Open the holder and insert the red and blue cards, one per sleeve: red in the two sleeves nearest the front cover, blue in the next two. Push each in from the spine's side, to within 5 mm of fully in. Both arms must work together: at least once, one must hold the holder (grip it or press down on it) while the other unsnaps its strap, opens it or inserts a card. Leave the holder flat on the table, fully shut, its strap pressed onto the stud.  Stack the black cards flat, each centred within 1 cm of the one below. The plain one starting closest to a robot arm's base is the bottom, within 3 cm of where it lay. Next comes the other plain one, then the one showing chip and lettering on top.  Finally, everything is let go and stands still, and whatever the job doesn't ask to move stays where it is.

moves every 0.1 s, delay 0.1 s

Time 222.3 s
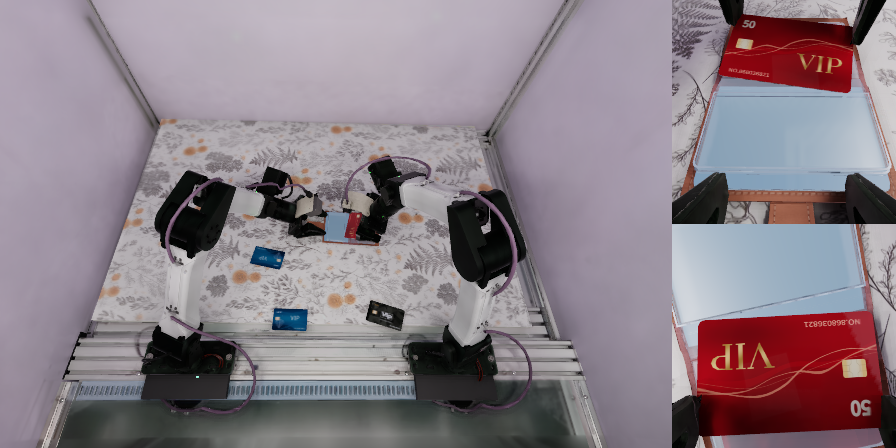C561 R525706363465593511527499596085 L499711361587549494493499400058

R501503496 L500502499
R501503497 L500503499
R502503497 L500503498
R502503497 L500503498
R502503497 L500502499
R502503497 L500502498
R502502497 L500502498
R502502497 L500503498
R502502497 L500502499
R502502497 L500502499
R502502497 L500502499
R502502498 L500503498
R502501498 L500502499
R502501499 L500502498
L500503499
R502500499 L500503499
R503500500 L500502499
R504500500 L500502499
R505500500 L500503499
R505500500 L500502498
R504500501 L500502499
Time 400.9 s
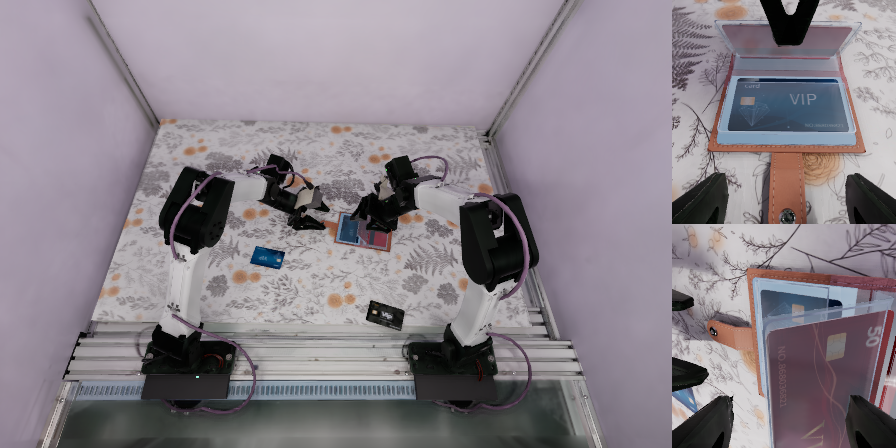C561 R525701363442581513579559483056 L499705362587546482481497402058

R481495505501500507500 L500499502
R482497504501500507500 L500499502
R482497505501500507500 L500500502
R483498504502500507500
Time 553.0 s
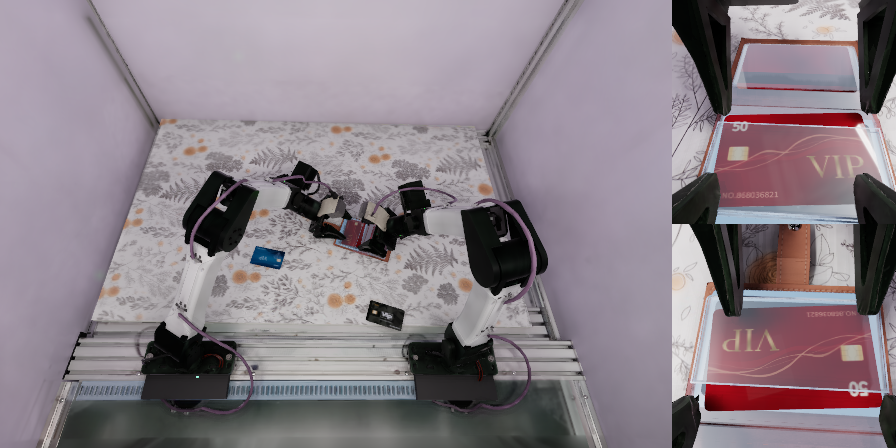C561 R527708357431570517527503596087 L514709358585547474471499404066

L499503501
L499504501
L499503501
L499503501
L499503501
L499504501
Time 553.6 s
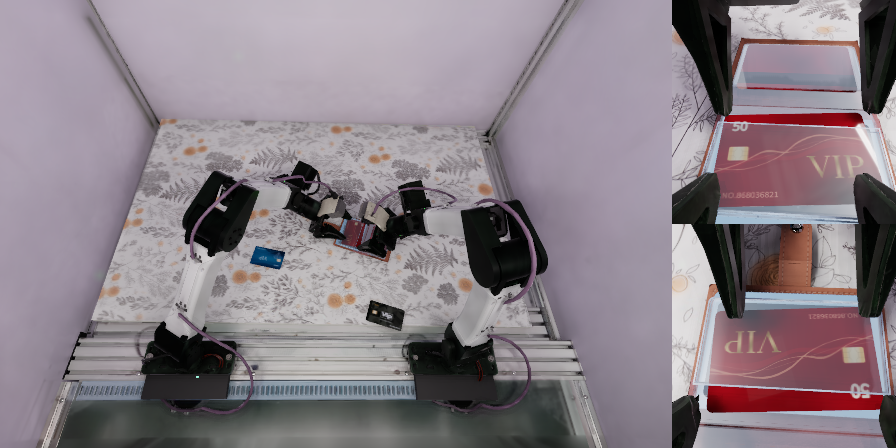C561 R527708356430570517526503596087 L514709358585547474471499404066

L499503501
L499503501
L499504501
L499503501
R499500501 L499503501
L499503501
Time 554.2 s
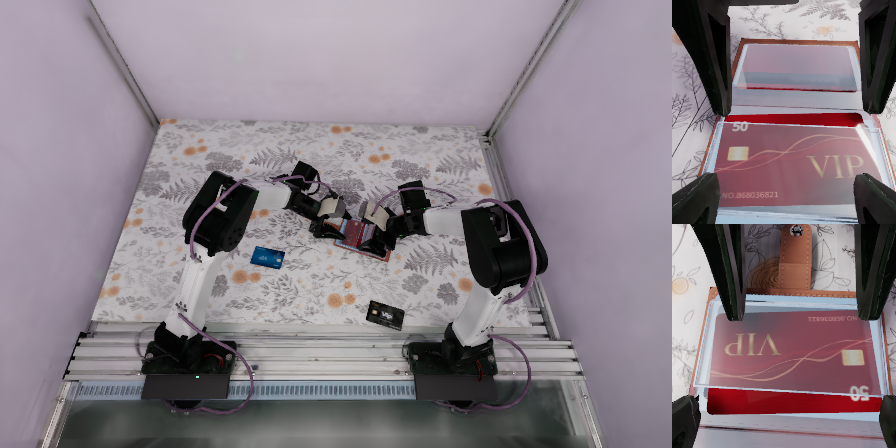C561 R527708357430570517526503596087 L514709358585547474471499404066

L499503501
L499503501
L499503501
L499503501
L499503501
L498504501
L498504501
L499503501
L499504501
L499504501
L499504501
L499504501
L499503501
L499504501
L499504501
L499503501
L499503501
R500501500 L499504501
R500502501 L499503501
R500503500 L498504501
R501504501 L499503501
R501505500 L499504501
R501506500 L499504501
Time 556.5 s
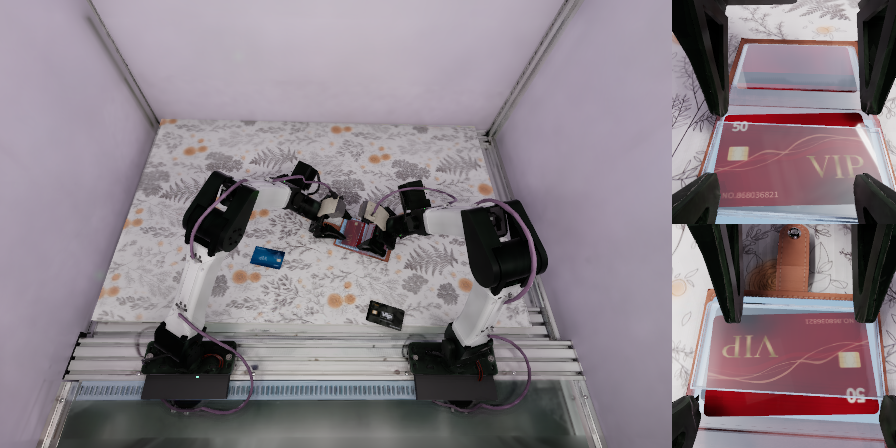C561 R527707357430569517526502596087 L514709358585547474471499404066

R500506499 L499503501
R500507498 L499503501
R500507498 L499503501
R501507498 L499504501
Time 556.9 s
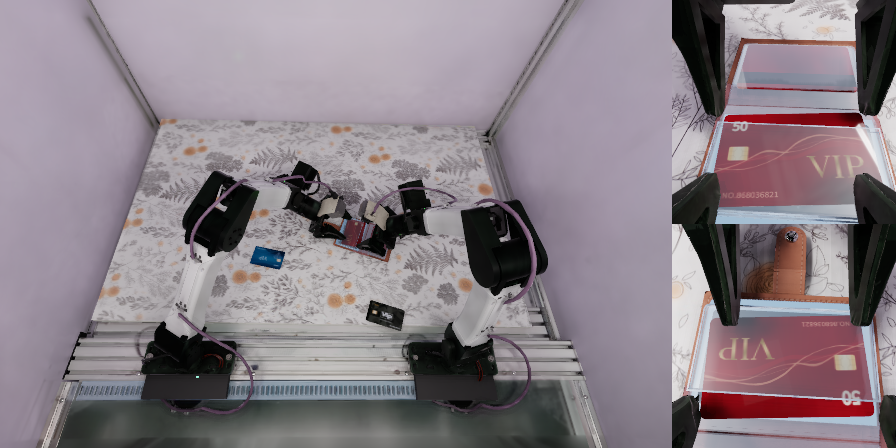C561 R526707357430569518526501596087 L514709358585547474471499404066

R501507497 L498504501
R501507497 L499503501
R501506497 L499504501
R501504498 L499503501
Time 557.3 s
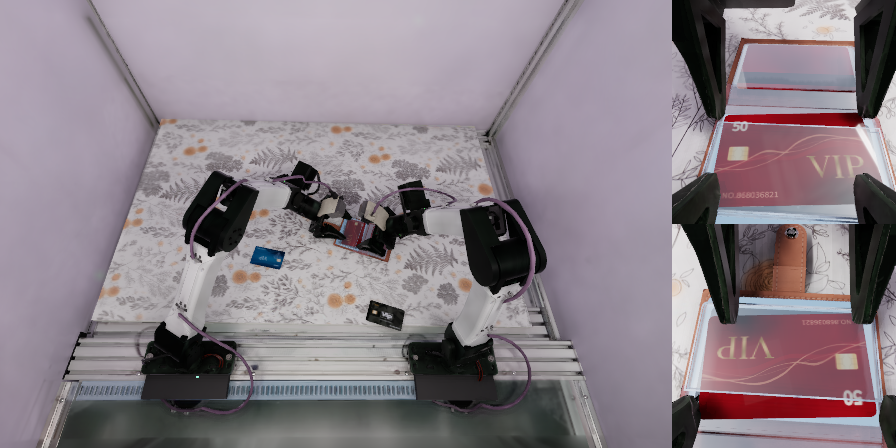C561 R526708357430569518526502596087 L514709358585547474471499404066

R501504498 L499503501
R501504498 L498504501
R501503498 L499503501
R501503498 L499503501
R500503498 L499503501
R500503498 L499504501
R501503498 L499504501
R501503498 L499504501
R502503498 L499503501
R501503498 L499503501
R502503498 L499503501
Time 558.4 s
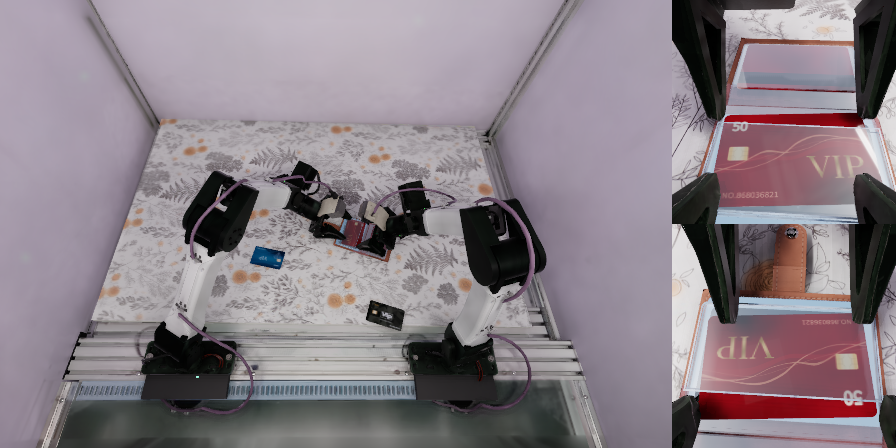C561 R526708357429569518526502596087 L514709358585547474471499404066

R501503498 L499504501
R501503499498501499495 L499503501
R501503498498501499495 L499503501
R502503498498501498494 L499503501
R502503497498500498495 L499504501
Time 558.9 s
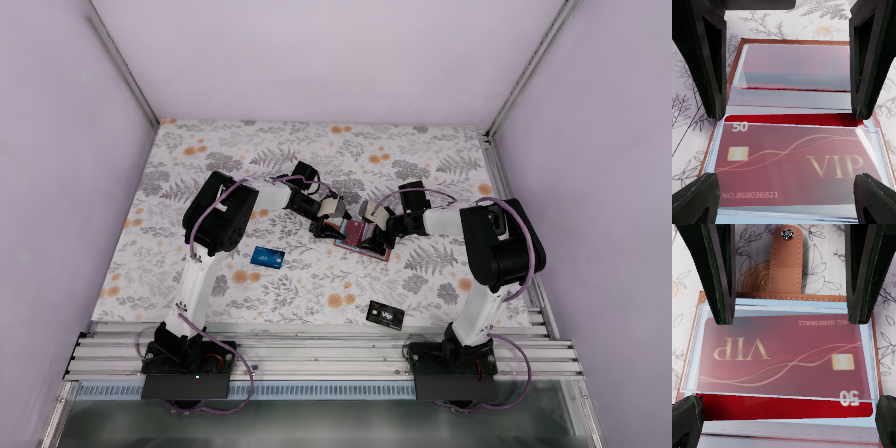C561 R526708358429568519527502596083 L514709358585547474471499404066

R502503497 L499503501
R501503496 L498503501
R501502497 L499504501
R501502497 L499504501
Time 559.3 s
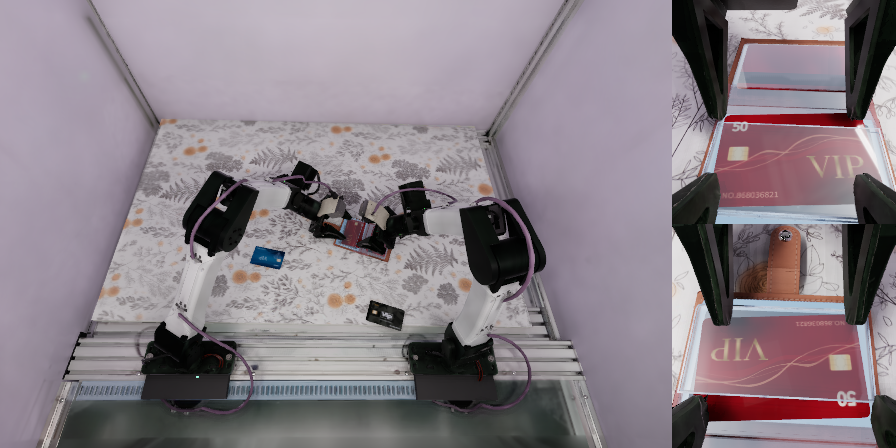C561 R526708358429568519527501596079 L514709358585547474471499404066

R501502497 L499504501
R501502497 L499503501
R501502497 L499503501
R500502497 L499503501
R500501498 L498504501
R500501498 L499504501
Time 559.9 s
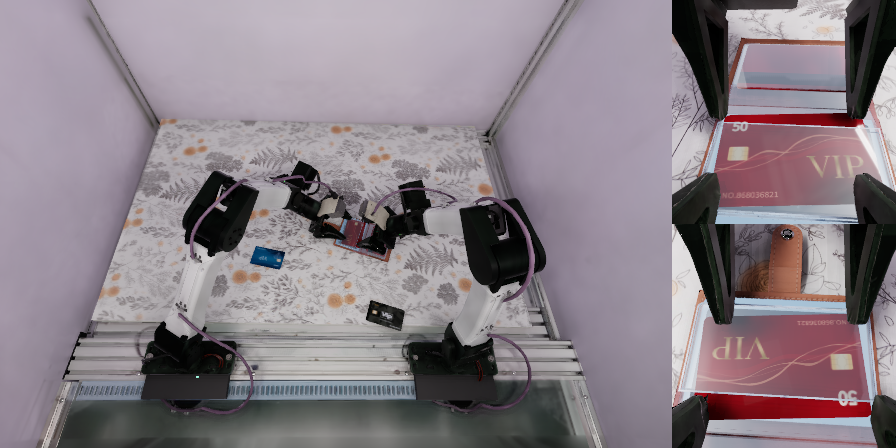C561 R527708358429568518526501596079 L514709358585547474471499404066

R500501498 L499503501
R500501498 L499503501
R500501498 L499503501
R500501498 L499504501
R500501498 L499503501
R500501498 L499503501
R500501498 L499503501
R500501498 L499503501
R500501498499500500509 L499503501
R500501497499500500509 L499504501
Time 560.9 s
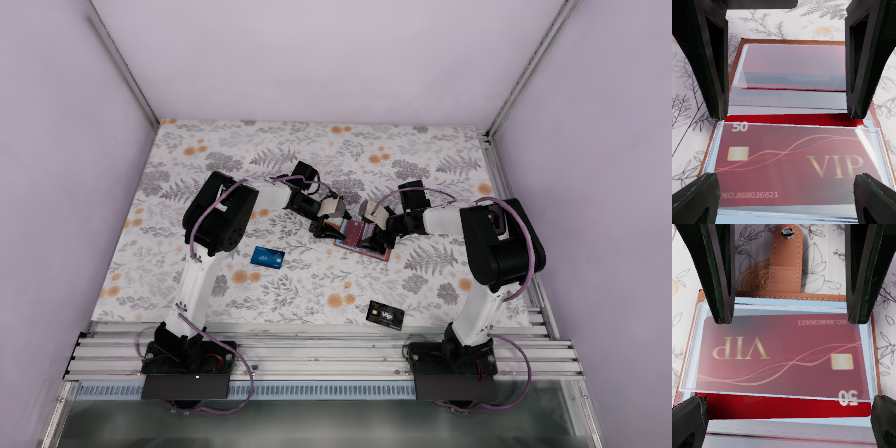C561 R526708358429569518526502596080 L514709358585547474471499404066

R499501498500500500507 L499503502
R500501500 L498503502
L498504501
L499503501
L499504501
L499503501
R500502500 L499503501
R500502500502500500500 L499503501
L499503501
R500502500503500499500 L499503501
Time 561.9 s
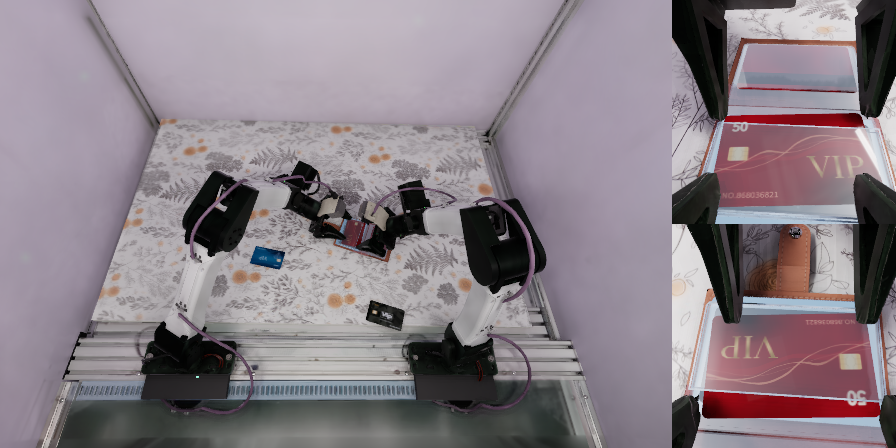C561 R526708357429569517525503597087 L514709358585547474471499404066

R500502500 L499503501
R499502500503500499500 L499503501
R499502500 L499503501
R500502500 L499503501
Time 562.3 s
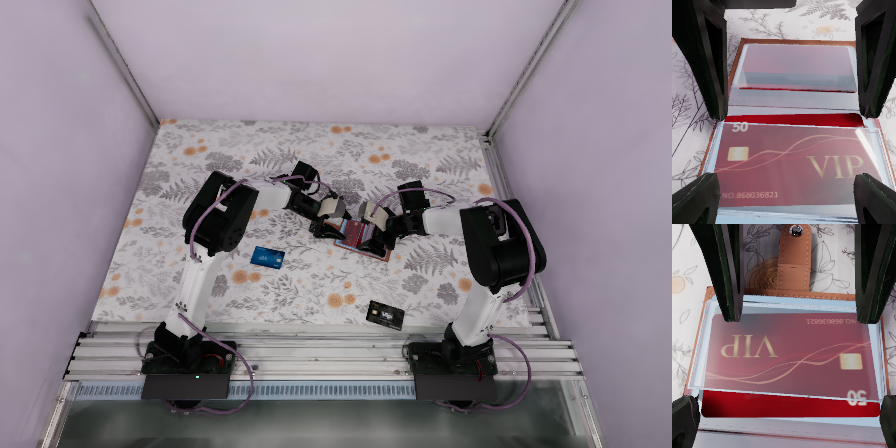C561 R526708357430569517525501597087 L514709358585547474471499404066

L499504501
L499503501
L499503501
L499503501
L499504501
L499504501
L499503501
L499503501
L499503501
L499503501
L499503501
L499503501
L499503501
L499503501
L499504501
R499502500502500501495 L499503501
R499502500502500501495 L499503501
R499502500501500501494 L499503501
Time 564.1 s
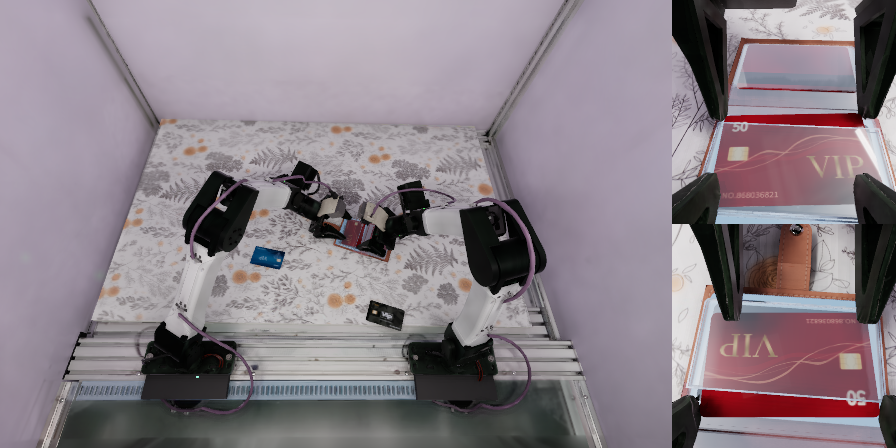C561 R526708357430570517525500597085 L514709358585547474471499404066

R500502500501501501494 L498503501
R500501500501501501495 L498503501
L499503501
R500501502 L499503501
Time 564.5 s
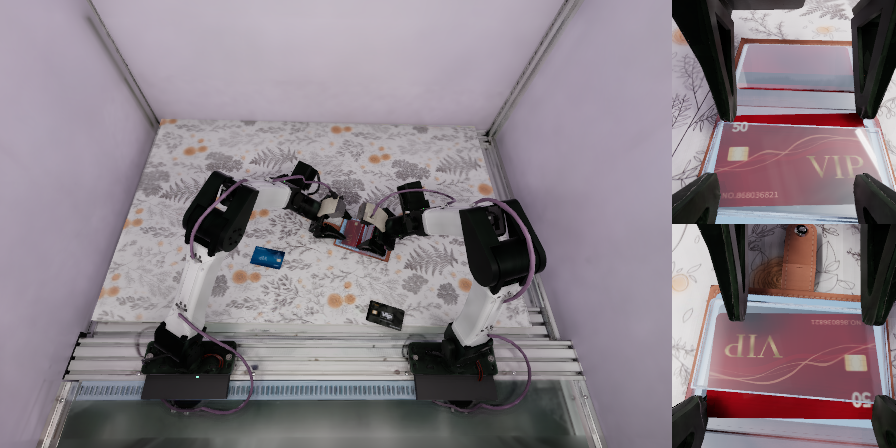C561 R526708356430569517524501597080 L514709358585547474471499404066

R500501502 L499503501
R500501502 L499504501
R500501502 L499503501
R500501502 L499503501
R500501502 L499503501
R500501502 L499503501
R501501502 L499504501
R500501502 L499504501
R500501502 L499503501
R500501502 L499503501
R500501502 L499503501
R500501503 L499503501
R500501502 L499503501
R500501502 L499503501
R501501502 L499503501
R501498502 L498504501
R501496502500501501500 L499504501
R501493501 L499504501
R501490501 L499504501
R501491501 L499503501
R501491501 L499503501
R500491502 L499504501
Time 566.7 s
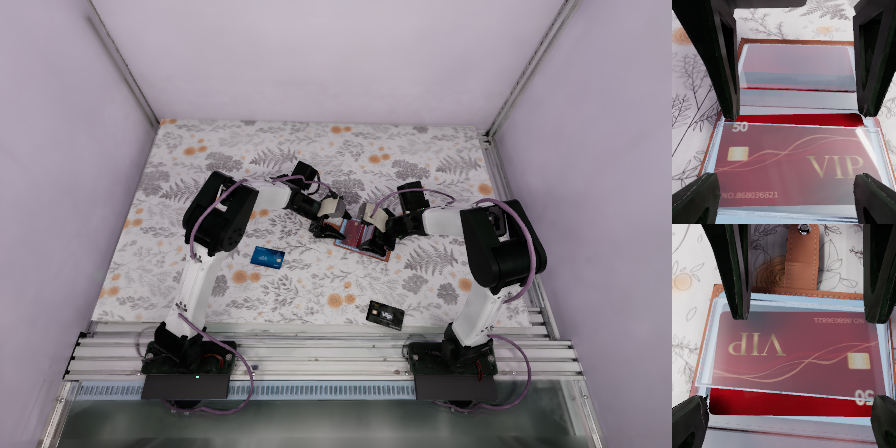C561 R526708356430570516524501597079 L514709358585547474471499404066

R500491502 L499504501
R500491503 L498503502
R500492503 L499503501
R499491504 L499503501
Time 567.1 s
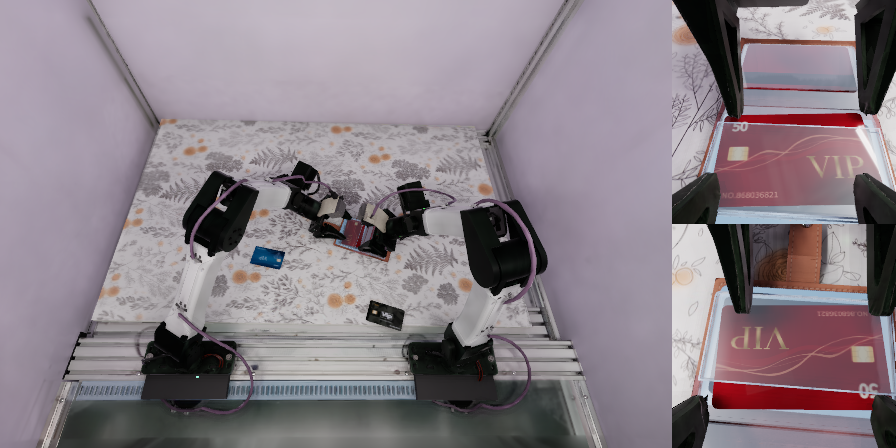C561 R527709355432572515525503597079 L514709358585547474471499404066

R496488508504500504500 L499503501
R496488509505500504500 L499503501
R496489508505500504500 L499503501
R496489508504500504500 L499503501
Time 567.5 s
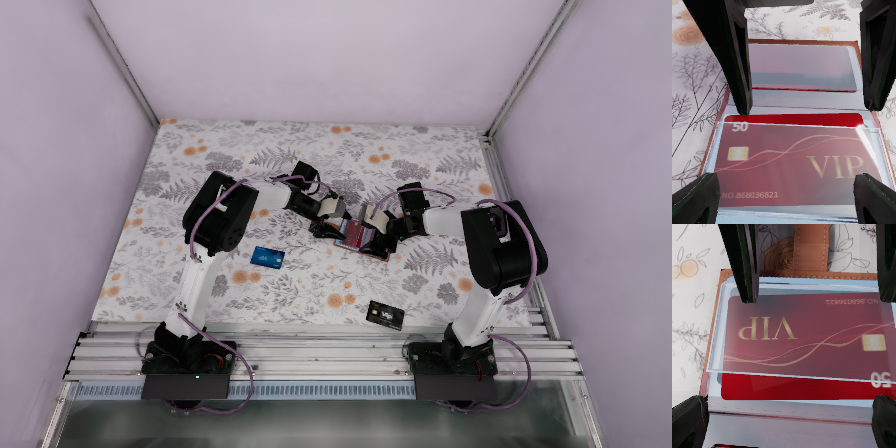C561 R527709354433573514525505597079 L514709358585547474471499404066

R496490508505500504500 L499503501
R496490508505499503500 L499503501
R497492507504499503500 L499503501
R497494506504499502500 L498503502
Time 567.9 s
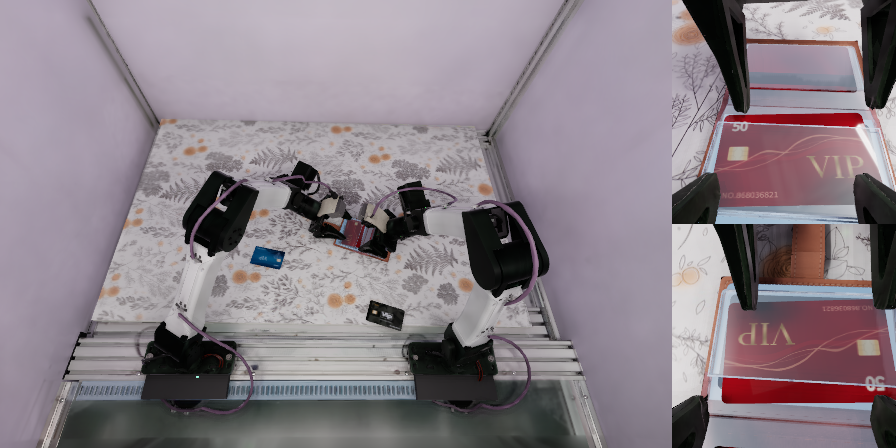C561 R527708355432572515526505597079 L514709358585547474471499404066

R498496505503499502500 L498503502
R498497504 L499503501
R500499503 L499503501
L499504501
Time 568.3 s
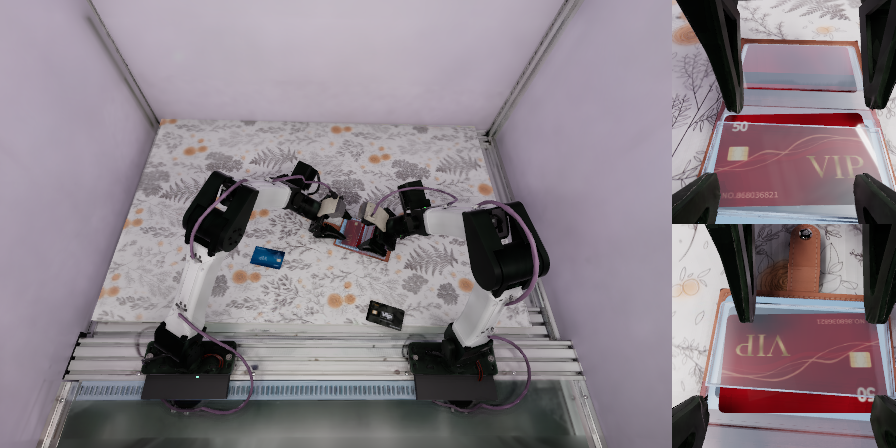C561 R526707355430570516525503597079 L514709358585547474471499404066

L499504501
L499503501
R500500503500501501495 L499503501
R500501505500502502495 L499503501
R500501506501503504492 L499503501
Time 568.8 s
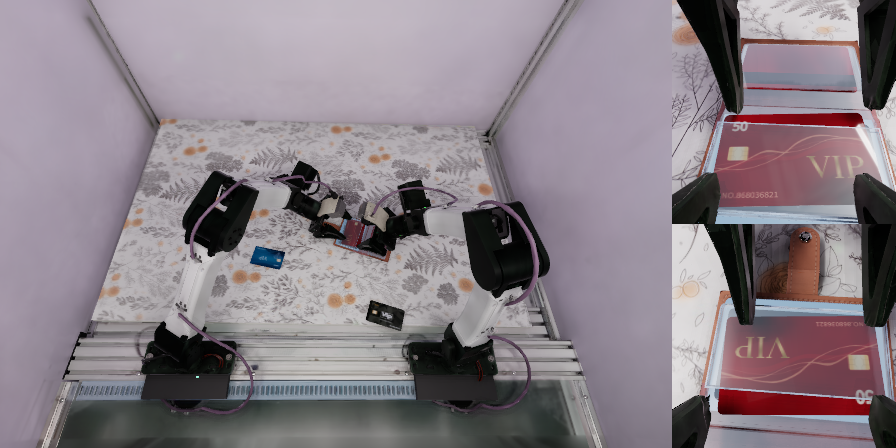C561 R526706356430569516525502597076 L514709358585547474471499404066

R500502507500504505492 L499504501
R501504504499504504492 L499504501
R502507500497503502492 L499503501
R503510496495503501492 L499503501
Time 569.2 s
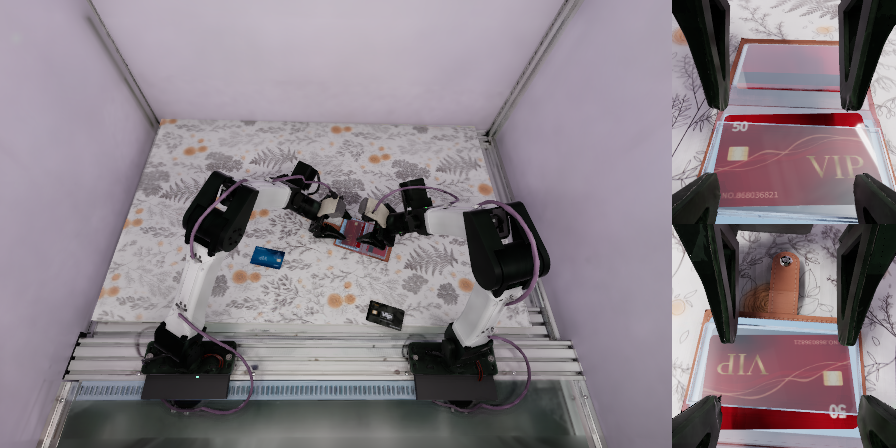C561 R525704359427565520526499597065 L514709358585547474471499404066

R503511495495502500492 L499503501
R504512494495502500492 L499504501
R504512494494502499492 L499503501
R504512494495502499492 L499503501
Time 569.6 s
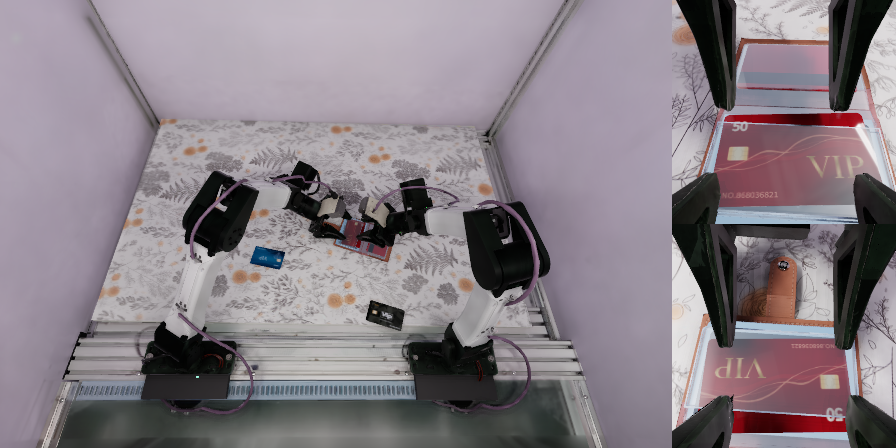C561 R525704359427565521526499597054 L514709358585547474471499404066

R502509496496502499492 L498504501
R501505497497501500492 L499503501
R501502500499501500492 L499504501
R500500501500500500492 L499503501
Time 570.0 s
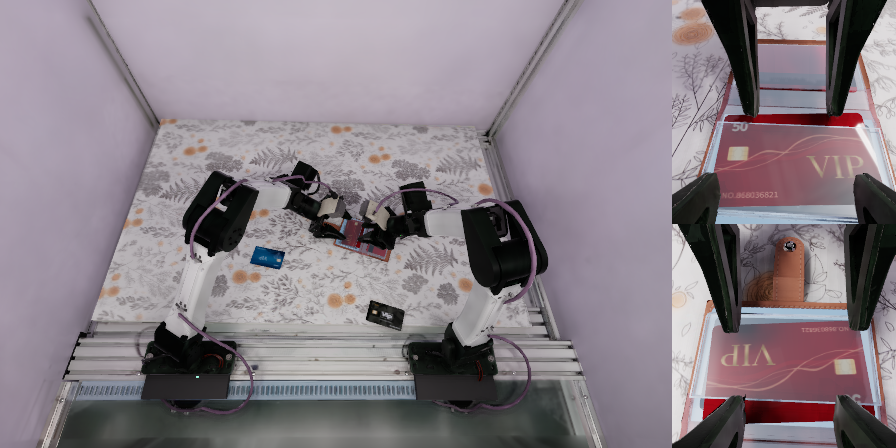C561 R526707357427566519528503596043 L514709358585547474471499404066

R500499501501500500492 L499503501
R500499501501500500492 L499503501
R500499501501500500492 L499504501
R500499501501500500492 L499503501
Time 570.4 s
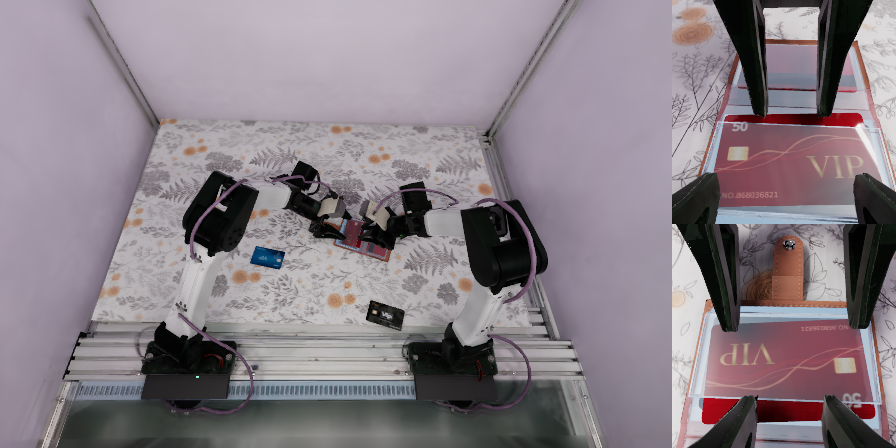C561 R526707357427566519528503596032 L514709358585547474471499404066

R500499500500500500492 L499503501
R500499500500500500492 L499503501
R500500500500500500492 L498504502
R500499500500500500492 L498503502
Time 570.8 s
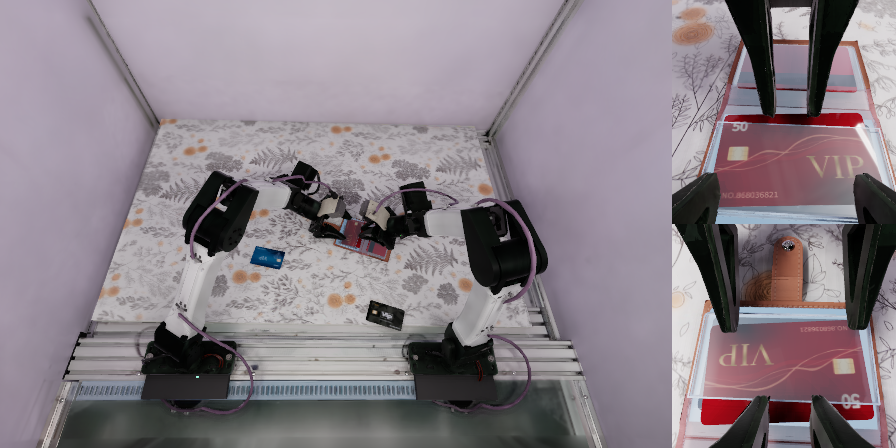C561 R526707358427566519528503596020 L514709358585547474471499404066

R500499500500500500492 L499504501
R500499500500500500493 L499503501
R500500500500500500494 L499503501
R500500500500500500495 L499503501
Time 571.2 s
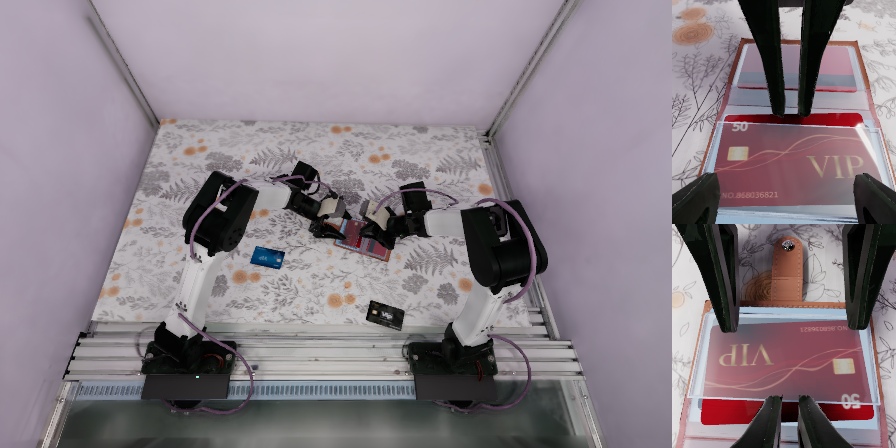C561 R526707358427566519528503596009 L514709358585547474471499404066

R500500500500500500495 L499503501
L499503501
L499504501
L499503501
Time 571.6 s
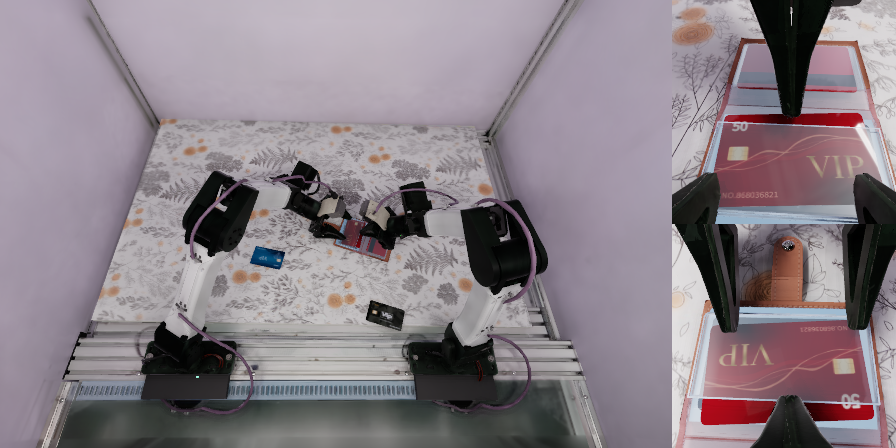C561 R526707358427566519528503596000 L514709358585547474471499404066

R500501500 L499503501
R500502500 L499504501
R500503500 L499504501
R500504500 L499503501
R500506500 L499503501
R500507500 L499503501
R500508499 L499503501
R500508499 L499504501
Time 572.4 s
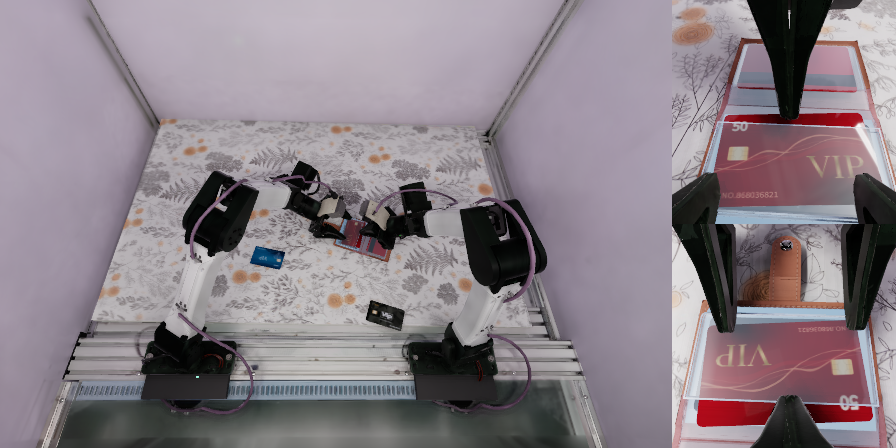C561 R526707358427566519528503596000 L514709358585547474471499404066

R500506499 L499503501
R500506499 L499503501
R501506498 L499503502
R501506498 L498504501
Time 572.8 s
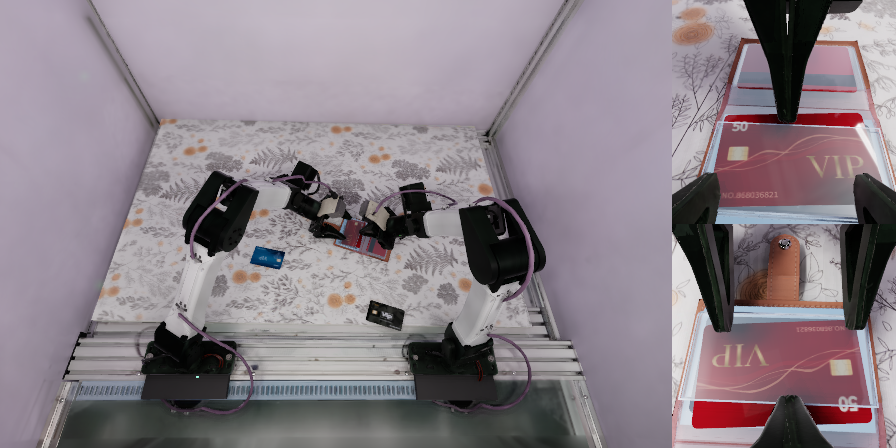C561 R526708358427565520528502596000 L514709358585547474471499404066

R501506498 L499504501
R501506497 L499503501
R501505497 L499503501
R501505497 L499503501
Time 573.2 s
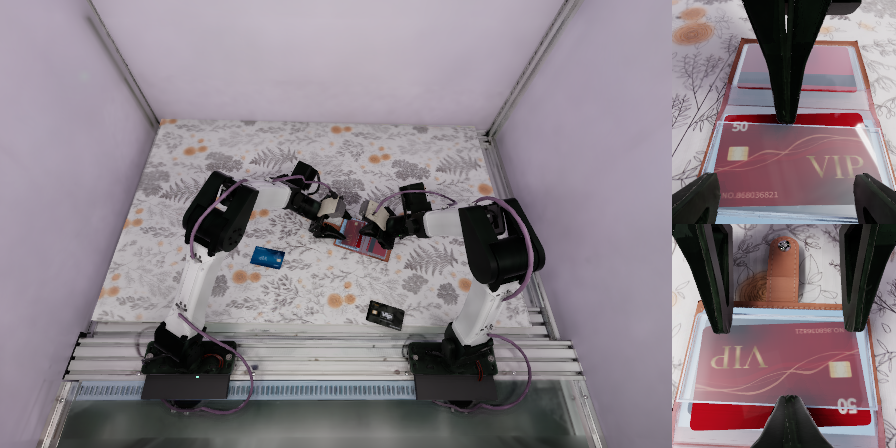C561 R526708358426565520528502596000 L514709358585547474471499404066

R501505497 L499504501
R501505497 L499504501
R501505497 L498503502
R502505497 L498504501
R502505497 L499503501
R502504497 L499503501
R502505497 L499503501
R503504497 L499503501
R504504497 L499503501
R505504497 L499504501
R506504496 L499504501
R506504496 L499503501
R507504496 L499503501
R508504497 L499503501
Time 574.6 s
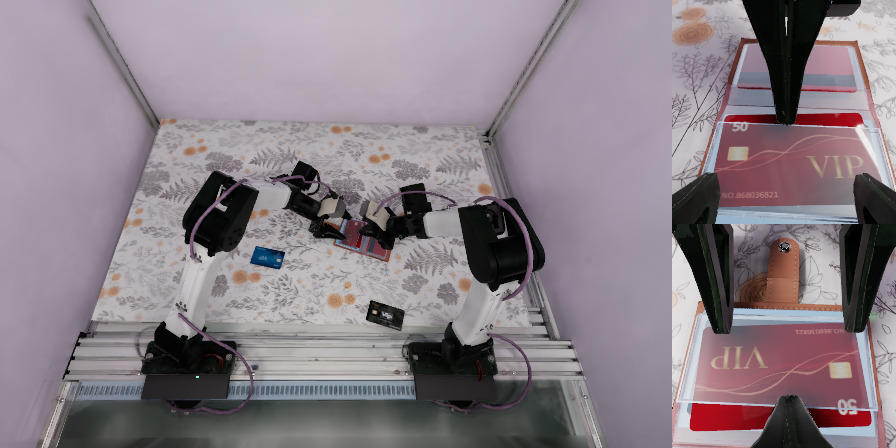C561 R526708358426564520528502596000 L514709358585547474471499404066

R509504497 L499503501
R509504496 L499504501
R510504496499500497500 L499503501
R509504497499500497500 L499503501
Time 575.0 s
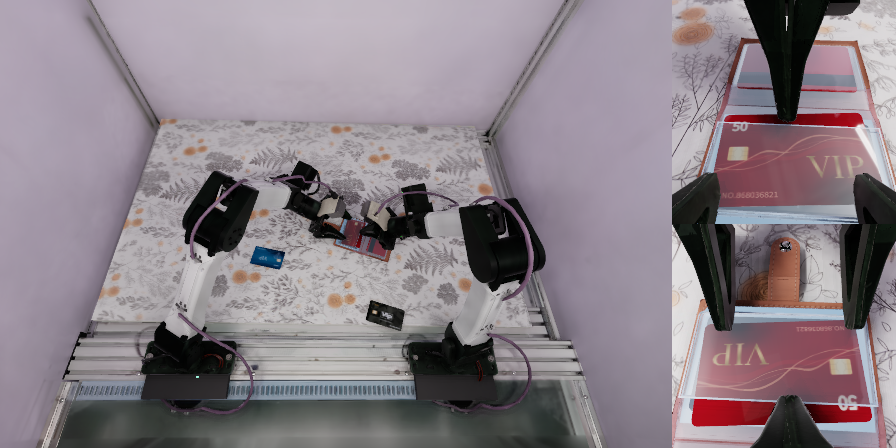C561 R526708358425563520527502596000 L514709358585547474471499404066

R508504497499500497500 L499503501
R507504497499501497500 L499503501
R507503497499501497500 L499503501
R507503497499501497500 L499503501
